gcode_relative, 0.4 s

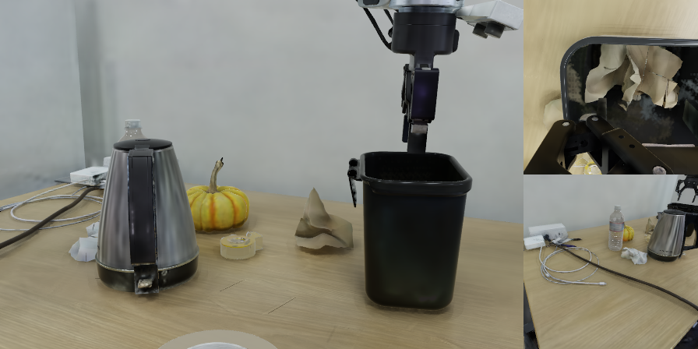R 623 -329 189, 1 2 -100, -97 -25 -2, 74. Camera -93 -432 304, 89 40 -22, 41 -91 0

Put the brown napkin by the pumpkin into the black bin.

G91 G1 X51.1 Y85.7 Z1.3 A-0.2 B-0.1 C13.9 S70.6
